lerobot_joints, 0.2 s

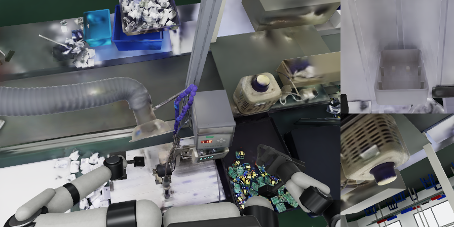R joints -158 148 -116 -141 -33 -57 -70, 195 -268 362, 76 -4 -64, 35 86 37, 89. L joints -63 84 -93 -132 -7 45 -46, 261 284 71, 0 12 -99, -100 -3 0, 70. Camera 24 81 1063, 44 -4 -90, -10 -100 0
{"right_j1.pos": -157.6, "right_j2.pos": 147.9, "right_j3.pos": -115.9, "right_j4.pos": -141.2, "right_j5.pos": -33.4, "right_j6.pos": -57.0, "right_j7.pos": -70.2, "right_grip.pos": 99, "left_j1.pos": -62.5, "left_j2.pos": 83.6, "left_j3.pos": -93.0, "left_j4.pos": -132.0, "left_j5.pos": -7.2, "left_j6.pos": 44.8, "left_j7.pos": -46.1, "left_grip.pos": 77}

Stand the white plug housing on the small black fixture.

{"right_j1.pos": -157.6, "right_j2.pos": 147.9, "right_j3.pos": -115.9, "right_j4.pos": -141.2, "right_j5.pos": -33.4, "right_j6.pos": -57.0, "right_j7.pos": -70.2, "right_grip.pos": 99, "left_j1.pos": -62.1, "left_j2.pos": 83.0, "left_j3.pos": -93.1, "left_j4.pos": -131.4, "left_j5.pos": -6.7, "left_j6.pos": 45.0, "left_j7.pos": -45.4, "left_grip.pos": 77}
